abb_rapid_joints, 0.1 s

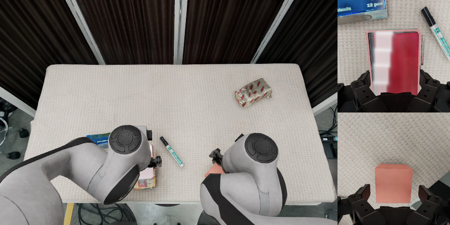R joints 3 -19 8 -174 6 155 4, 293 -201 93, -1 0 -100, -69 -73 1, 85. L joints -36 -12 9 -166 4 154 -80, 300 90 94, -1 1 -100, 7 -100 -1, 78. Camera 178 -8 872, 39 1 -92, 3 -100 0
T_ROB_R: MoveAbsJ [3.3,-19.5,8.5,-174.3,6.2,154.6,4.0], vmax, fine, tool0;
T_ROB_R: g_MoveTo 84.9;
T_ROB_L: MoveAbsJ [-35.5,-12.0,8.5,-166.4,4.4,153.7,-80.1], vmax, fine, tool0;
T_ROB_L: g_MoveTo 78.4;

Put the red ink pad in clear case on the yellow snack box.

T_ROB_R: g_MoveTo 85.0;
T_ROB_L: MoveAbsJ [-36.6,-4.5,8.8,-166.3,2.0,160.6,-78.9], vmax, fine, tool0;
T_ROB_L: g_MoveTo 38.6;
